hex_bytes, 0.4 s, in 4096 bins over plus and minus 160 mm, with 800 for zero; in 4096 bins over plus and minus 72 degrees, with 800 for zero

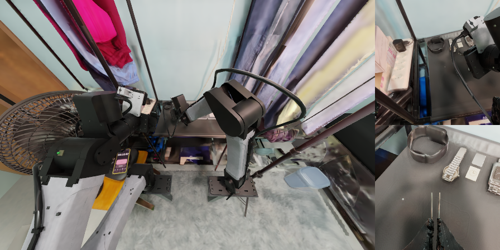R -85 480 513, -35 58 74, 91 1 42, 6. L -177 284 303, 6 43 90, 97 19 -16, 94. Camera 564, -1 77 64, 100 2 0

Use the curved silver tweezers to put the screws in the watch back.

8236F59638367977B8EEC800800800800800800003
